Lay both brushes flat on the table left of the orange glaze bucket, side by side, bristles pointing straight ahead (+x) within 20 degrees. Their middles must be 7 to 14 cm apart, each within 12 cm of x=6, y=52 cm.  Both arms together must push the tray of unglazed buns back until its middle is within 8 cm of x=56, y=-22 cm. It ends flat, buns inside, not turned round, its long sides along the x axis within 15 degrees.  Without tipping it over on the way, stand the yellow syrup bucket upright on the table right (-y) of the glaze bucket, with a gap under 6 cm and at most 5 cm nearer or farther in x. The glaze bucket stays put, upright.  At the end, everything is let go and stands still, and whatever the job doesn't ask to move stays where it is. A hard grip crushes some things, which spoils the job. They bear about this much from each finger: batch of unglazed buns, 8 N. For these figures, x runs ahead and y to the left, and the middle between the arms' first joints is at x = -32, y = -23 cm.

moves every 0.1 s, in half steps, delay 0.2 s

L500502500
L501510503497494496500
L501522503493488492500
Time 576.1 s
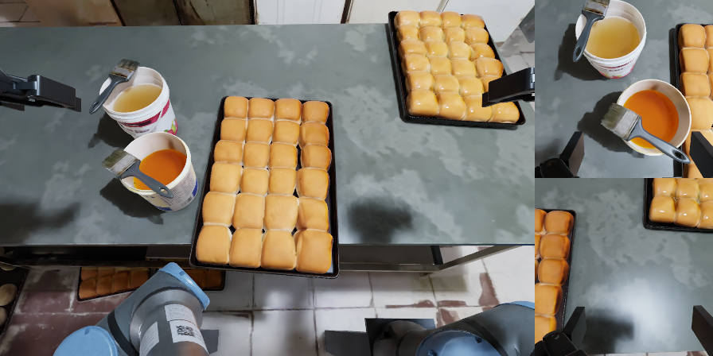C562 R597587323502587549600499497088 L415587325502587549600500496087

L502536505489482487500
L503548506486476484500
L505556507483472482500
L508564506480466483500
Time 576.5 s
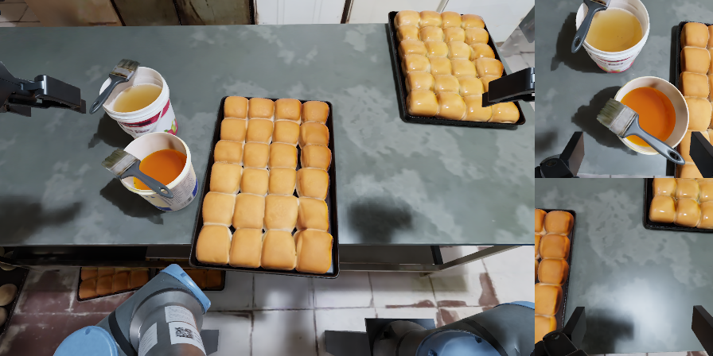C562 R597587323502587549600499497088 L415591325503589545600495504087

L509570505478464482500
L513576505477460483500
L513578505474458484500
L517580502473456488500
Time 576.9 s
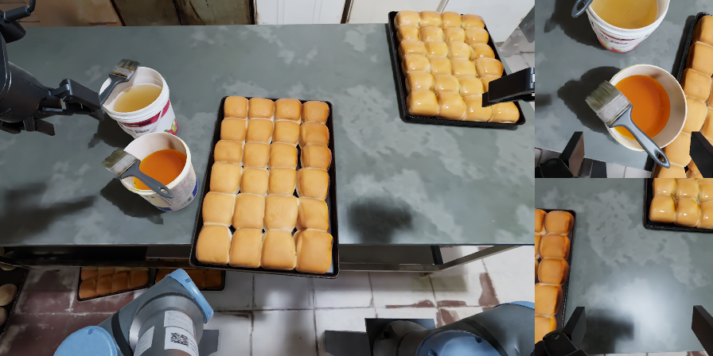C562 R597587323502587549600499497088 L417603326505594535595485527087

L518580500474456489500
L520578497475456491500
L518576496478458495500
L519572494476460499500
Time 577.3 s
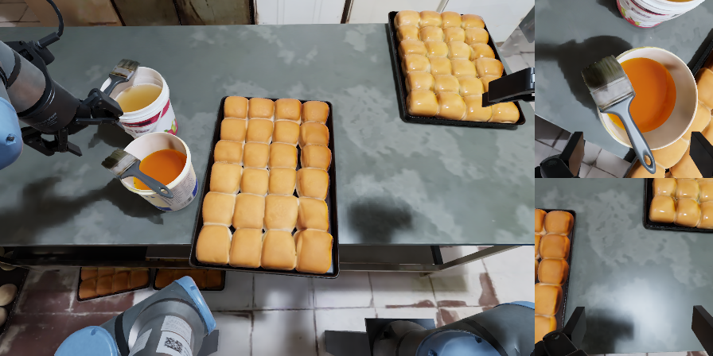C562 R597587323502587549600499497088 L420617327505598520583485554087

L517566493479464500500
L517558493481468501500
L514550491485472503500
L513542493486476504500
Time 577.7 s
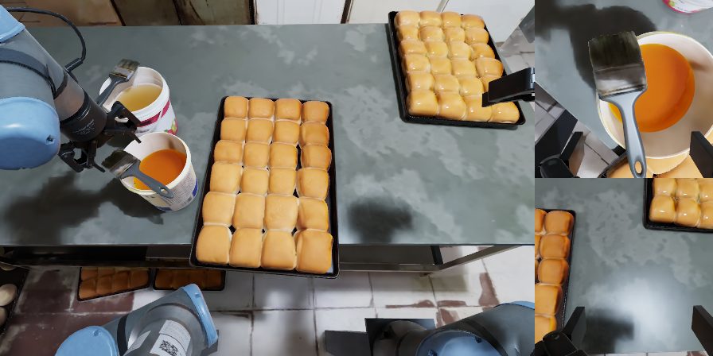C562 R597587323502587549600499497088 L423629326503600508567493574087

L510532494491482504500
L506520497495490502500
L502508496
L500504500
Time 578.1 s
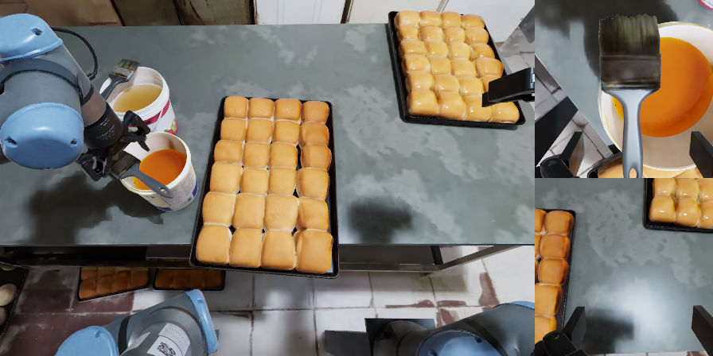C562 R597587323502587549600499497088 L425636325500600501556500583087

hold
hold
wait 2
L500512500500498500460
L500524500500498500460
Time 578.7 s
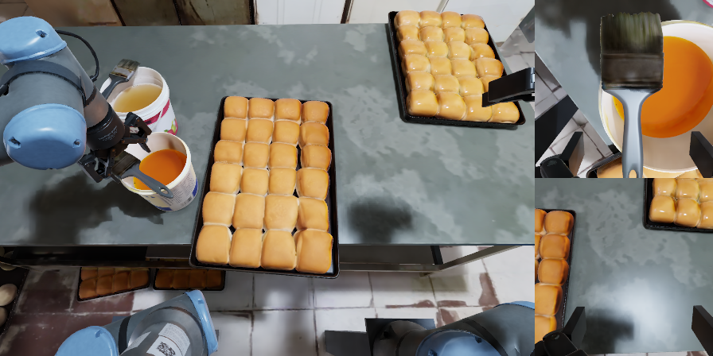C562 R597587323502587549600499497088 L425637324500600500555500583087

L500534500500500500460
L500534500500500500464
L500534500500500500481
L500532500500500500488
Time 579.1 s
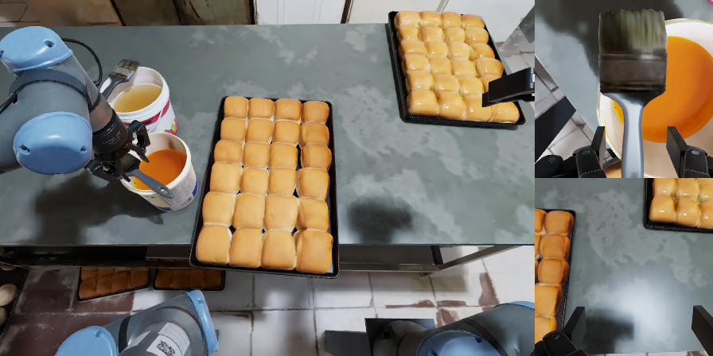C562 R597587323502587549600499497088 L425641325500600500555500584050

L500528500
L500526500
L501520498
L501512498500500500465
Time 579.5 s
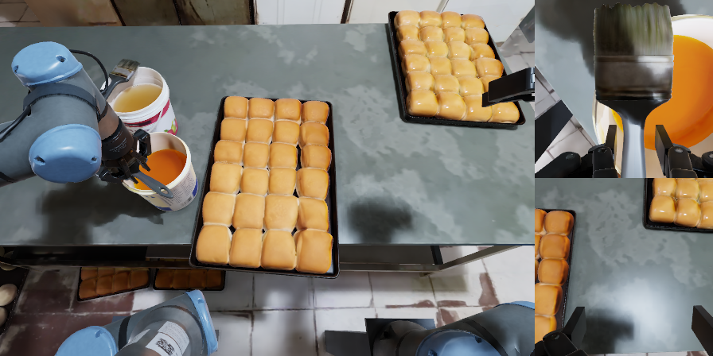C562 R597587323502587549600499497088 L425647325500600500555500584035

L500504500500500500465
L500502500500500500465
L500500500500500500477
L500500500500500500477
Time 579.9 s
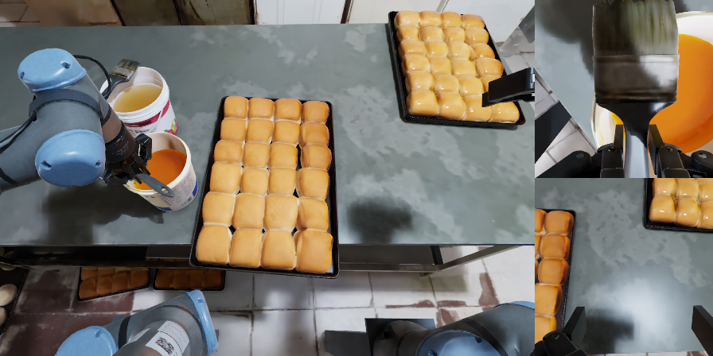C562 R597587323502587549600499497088 L425649324500600500555500584023

L500500500500500500477
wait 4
L500488500
L500476500
L500466500
L499464502
L499464502
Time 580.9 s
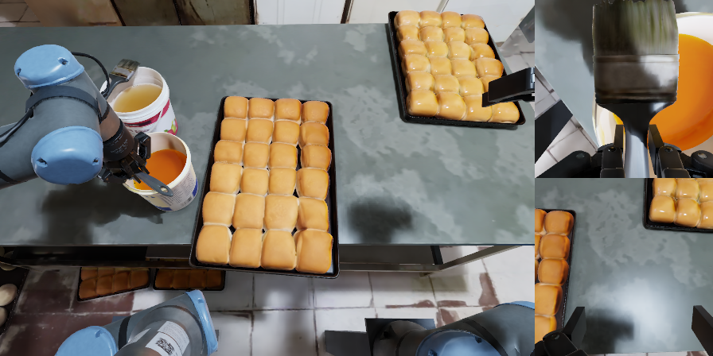C562 R597587323502587549600499497088 L425646324500600500555500584023

L499464502
L499478502
L499488502
hold
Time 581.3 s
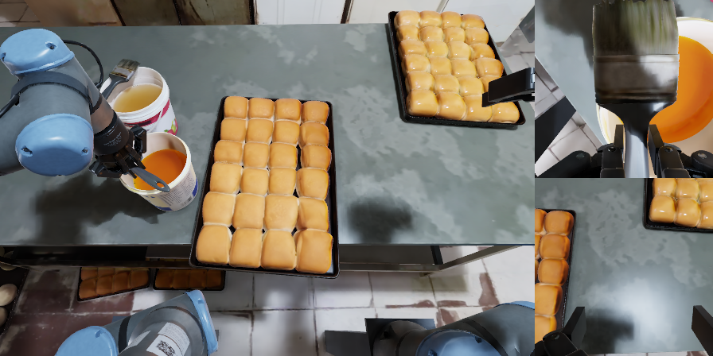C562 R597587323502587549600499497088 L425641324500600500555500584023

hold
L492498502
L471500507500506500490
L442504512500514500490
L413506515500522500490
L399508512500524500490
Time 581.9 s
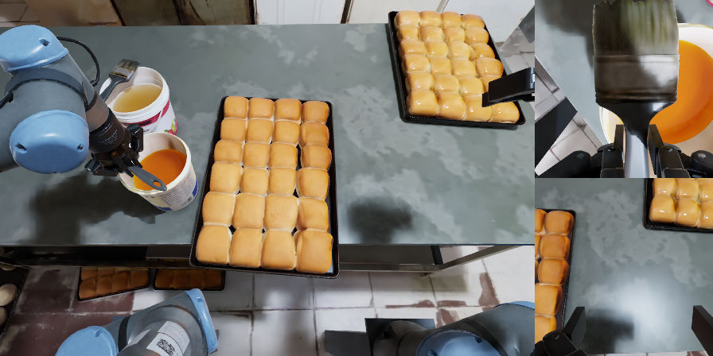C562 R597587323502587549600499497088 L424640325500600500555500583022

L393508509500524500490
L399508503500522500490
L414508500500520500490
L445504498500514500490
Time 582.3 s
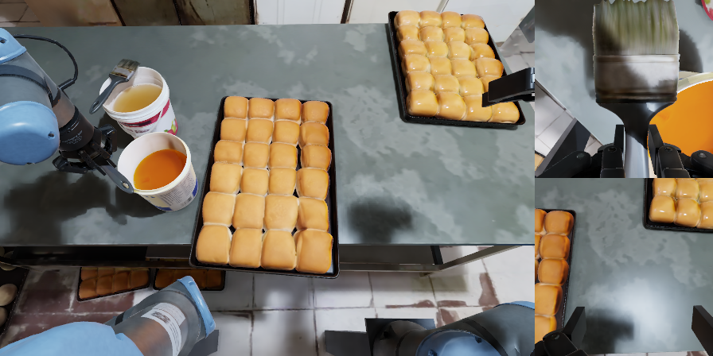C562 R597587323502587549600499497088 L405642327500600499568500573022

L473502499502506501490
L493498501
hold
hold
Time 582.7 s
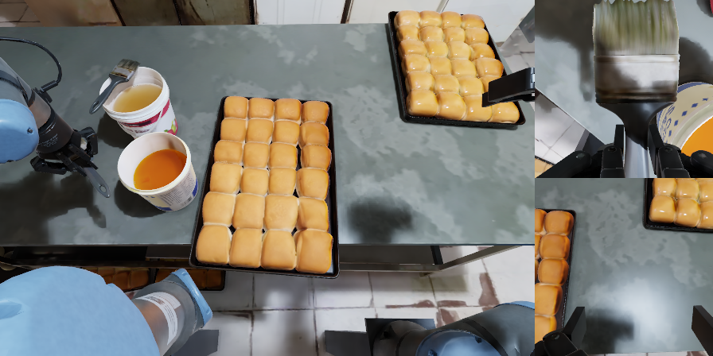C562 R597587323502587549600499497088 L396643326500600500573500568022

hold
L495500502500502500490
L479504509500506500490
L457510520500512500490
L431516531500518500490
L411522536500524500490
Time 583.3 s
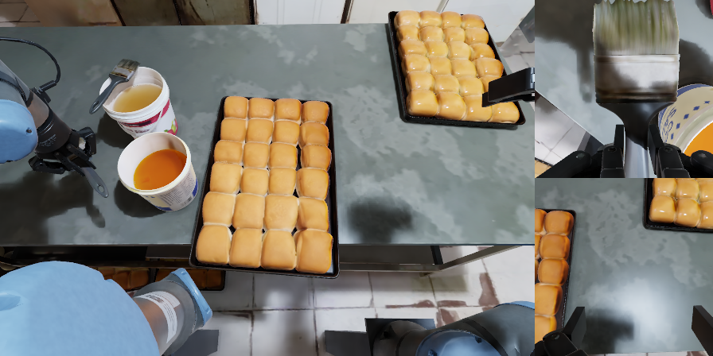C562 R597587323502587549600499497088 L393643327500600500575500567022

L389530538500530500490
L374538537500532500490
L359548536500536500490
L349556529500538500490
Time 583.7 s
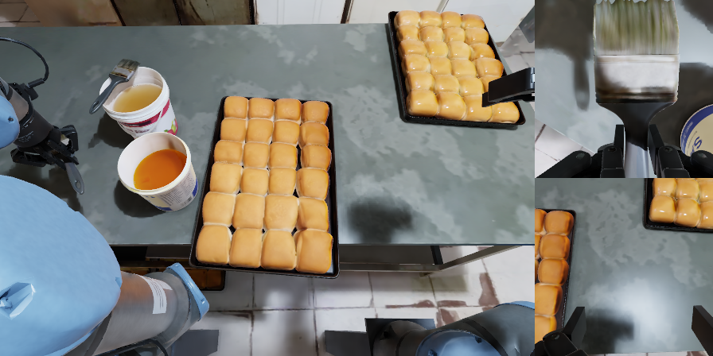C562 R597587323502587549600499497088 L377647334500600500584500554022

L341566522500540500490
L340574512500538500490
L340580503500538500490
L347582494500536500490
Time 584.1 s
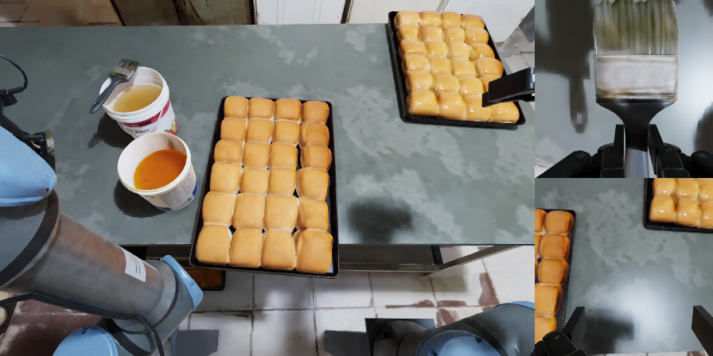C562 R597587323502587549600499497088 L354656338500600500593500536022

L358580486500536500490
L373578480500532500490
L388572477500528500490
L408562476500522500490
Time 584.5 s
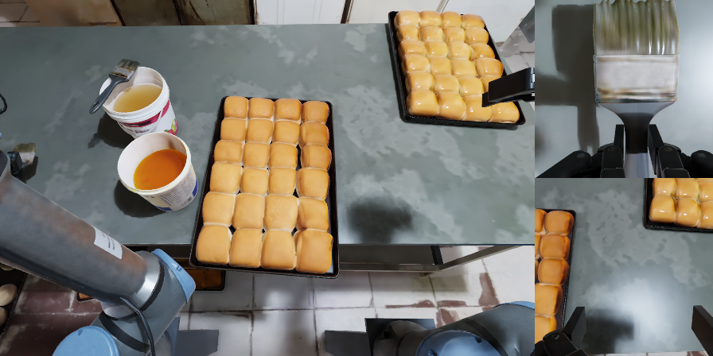C562 R597587323502587549600499497088 L323672337500600500599500510022

L432548482500518500490
L459530487500512500490
L482514495
L495504497
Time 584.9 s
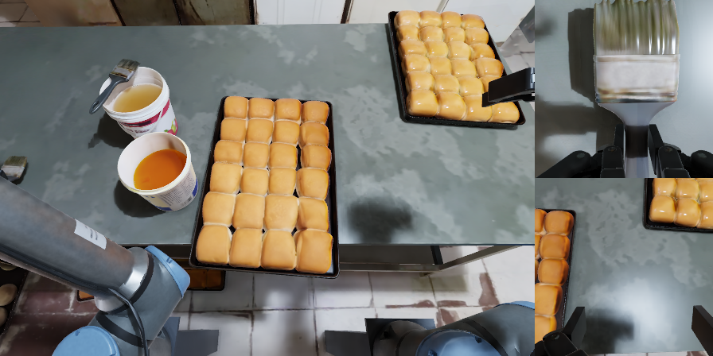C562 R597587323502587549600499497088 L308683334500600500600500497022

hold
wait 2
L499510502
L499518502
L500524500
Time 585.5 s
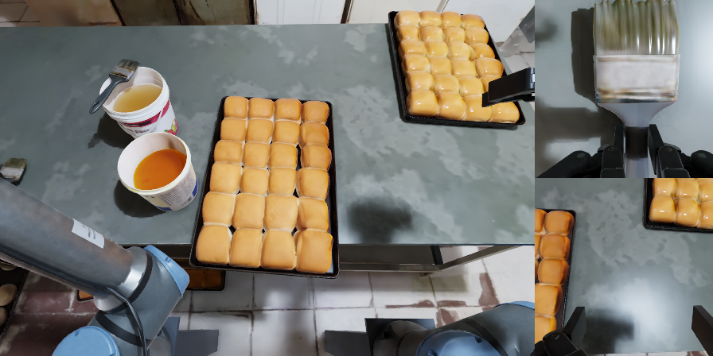C562 R597587323502587549600499497088 L306684333500600500600500495022

L503522499
L503518499
L503510499500500500514
L503506499500500500514
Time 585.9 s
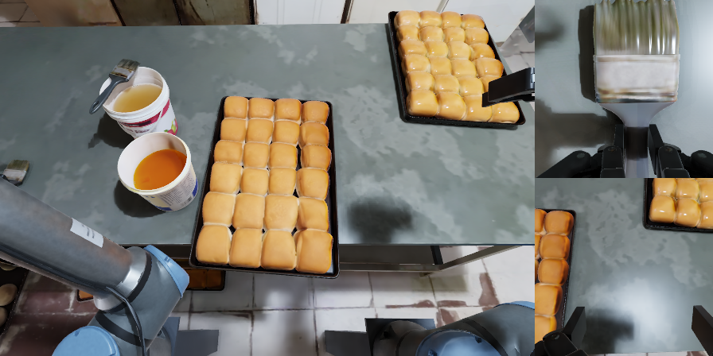C562 R597587323502587549600499497088 L306687333500600500600500495022

L503502499500500500514
L501500498500500500509
L503500499
hold
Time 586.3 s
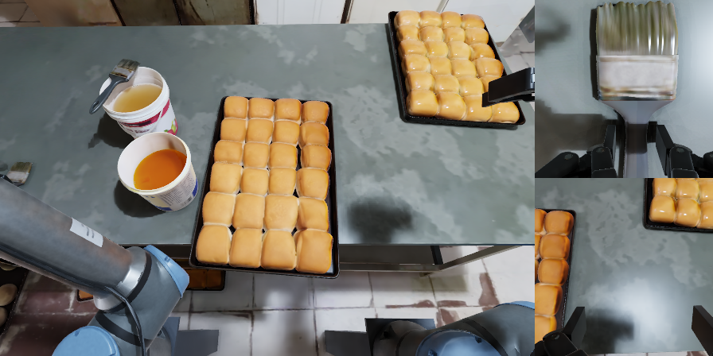C562 R597587323502587549600499497088 L306688333499600500600501495036

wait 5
L500488500
L500476500
L500466500
L497466501
L497466501
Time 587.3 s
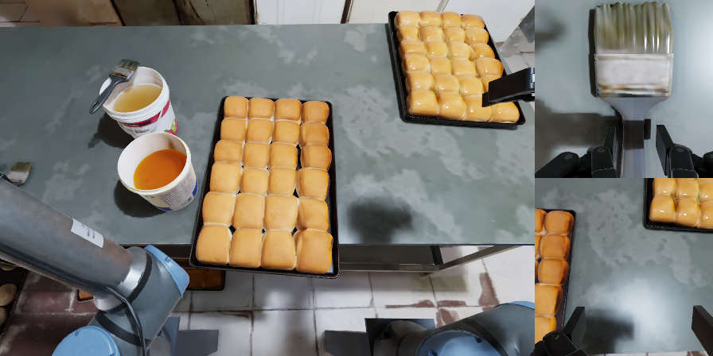C562 R597587323502587549600499497088 L306686333500600500600500495036

L497478501
L497490501
hold
hold
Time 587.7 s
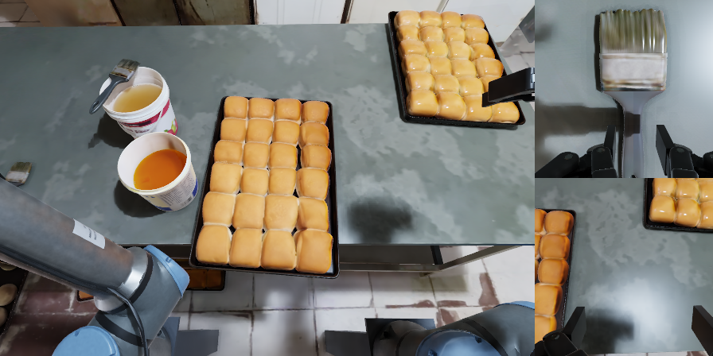C562 R597587323502587549600499497088 L306681333500600500600500495036

L509488521
L544458575500506500500
L598414647500512500500
L661370705500520500500
L621406643500514500500
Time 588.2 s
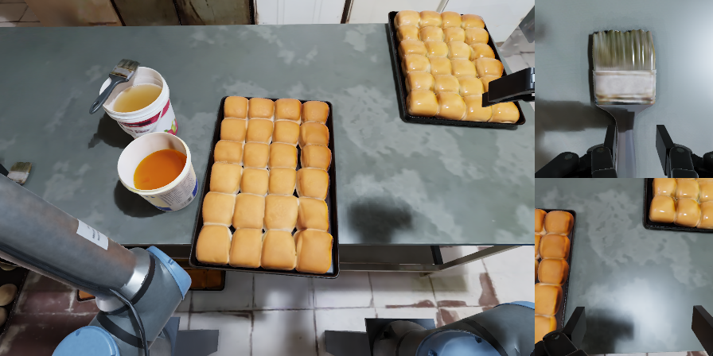C562 R597587323502587549600499497088 L311677341500600500600500493036

L662390647500516500500
L711370648500518500500
L689382634500518500500
L693386600500516500500
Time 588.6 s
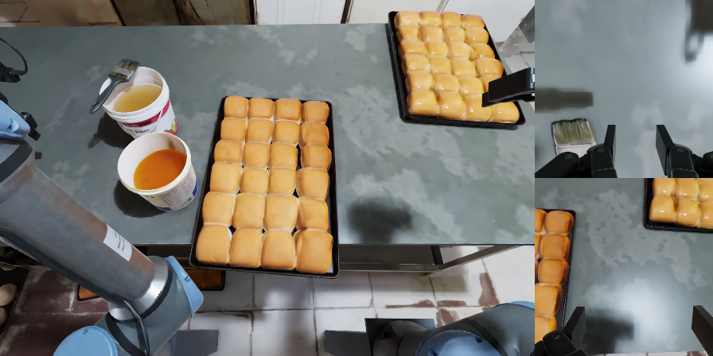C562 R597587323502587549600499497088 L338657370500600500599500483036

L705388579500516500500
L684400568500514500500
L640424536500510500500
L590452518500506500500
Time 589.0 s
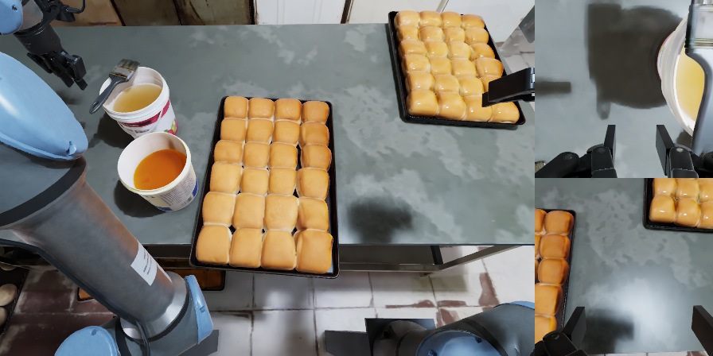C562 R597587323502587549600499497088 L377635391500600500596500472036

L577458516
L517490502
hold
hold
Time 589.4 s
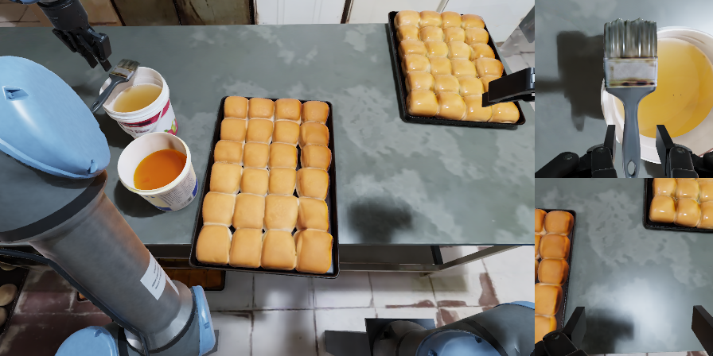C562 R597587323502587549600499497088 L393626394500600500595500468036

hold
L500512500
L498524499
L498532499
L498536499
L500536500
